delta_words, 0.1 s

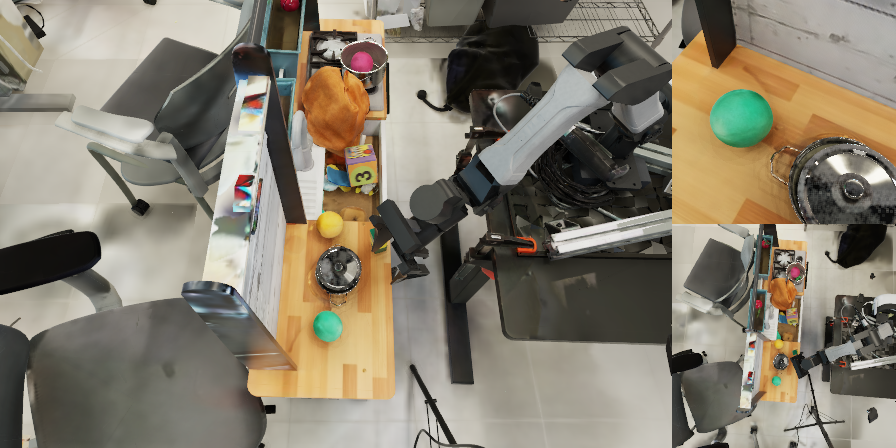R 99 798 314, -70 63 -34, -44 0 90, 74. Camera 1033, 0 89 45, 100 0 0

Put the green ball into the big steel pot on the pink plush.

R left 30 down 10 near 48 tipnear 2 ccw 3 tipleft 5
